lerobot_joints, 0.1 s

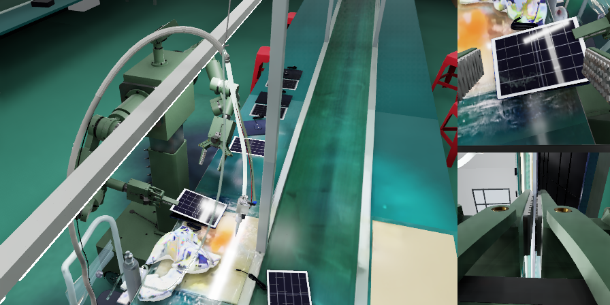R joints 83 -53 -23 100 -93 -106 27, 173 -291 49, 98 8 -17, -17 0 -99, 2. L joints -129 -122 152 -86 -38 90 14, 295 -187 198, -11 -62 -77, -98 18 0, 84. Camera 865 -1539 1277, -28 78 -56, 94 34 0
{"right_j1.pos": 83.4, "right_j2.pos": -52.7, "right_j3.pos": -22.5, "right_j4.pos": 100.1, "right_j5.pos": -93.3, "right_j6.pos": -106.4, "right_j7.pos": 26.8, "right_grip.pos": 3, "left_j1.pos": -128.9, "left_j2.pos": -122.3, "left_j3.pos": 151.7, "left_j4.pos": -86.4, "left_j5.pos": -38.1, "left_j6.pos": 90.3, "left_j7.pos": 14.1, "left_grip.pos": 98}

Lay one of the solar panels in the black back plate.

{"right_j1.pos": 83.4, "right_j2.pos": -51.2, "right_j3.pos": -22.7, "right_j4.pos": 103.3, "right_j5.pos": -92.3, "right_j6.pos": -104.8, "right_j7.pos": 25.8, "right_grip.pos": 24, "left_j1.pos": -128.9, "left_j2.pos": -122.3, "left_j3.pos": 151.7, "left_j4.pos": -86.4, "left_j5.pos": -38.1, "left_j6.pos": 90.3, "left_j7.pos": 14.1, "left_grip.pos": 100}
